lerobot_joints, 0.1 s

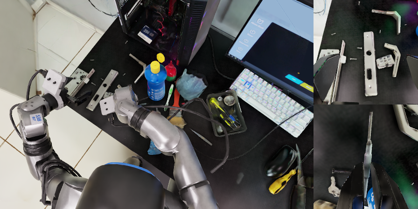R joints -100 13 82 52 13 42 63, 279 109 49, 8 6 -99, 90 41 10, 7. L joints -18 55 34 -22 -14 77 -57, 292 270 147, 72 -34 -60, -37 -93 7, 82. Camera 122 -30 753, 25 7 -97, 19 -98 -2
{"right_j1.pos": -100.0, "right_j2.pos": 12.9, "right_j3.pos": 82.4, "right_j4.pos": 51.9, "right_j5.pos": 13.4, "right_j6.pos": 41.9, "right_j7.pos": 62.9, "right_grip.pos": 9, "left_j1.pos": -18.1, "left_j2.pos": 54.9, "left_j3.pos": 34.2, "left_j4.pos": -21.6, "left_j5.pos": -13.9, "left_j6.pos": 77.4, "left_j7.pos": -56.7, "left_grip.pos": 100}

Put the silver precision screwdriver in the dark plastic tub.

{"right_j1.pos": -100.9, "right_j2.pos": 12.5, "right_j3.pos": 81.2, "right_j4.pos": 51.8, "right_j5.pos": 14.0, "right_j6.pos": 42.5, "right_j7.pos": 63.4, "right_grip.pos": 0, "left_j1.pos": -18.1, "left_j2.pos": 54.9, "left_j3.pos": 34.2, "left_j4.pos": -21.6, "left_j5.pos": -13.9, "left_j6.pos": 77.4, "left_j7.pos": -56.7, "left_grip.pos": 100}
